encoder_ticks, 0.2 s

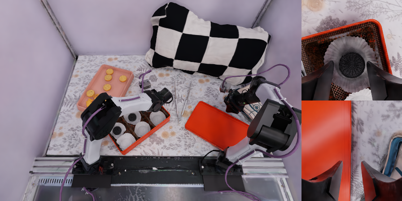R joints -27 95 64 -54 -30 -82, 291 -388 73, 28 42 -86, 84 -54 2, 34. L joints -50 116 77 -36 -41 -68, 334 47 39, 65 27 -71, 39 -92 0, 53. Camera -123 11 857, 51 2 -86, 1 -100 -2
1742,3130,2773,1428,1708,1110,34,1478,3364,2926,1637,1579,1275,53

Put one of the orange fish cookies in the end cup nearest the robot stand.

1742,3130,2773,1428,1708,1110,34,1481,3344,2949,1598,1584,1280,52
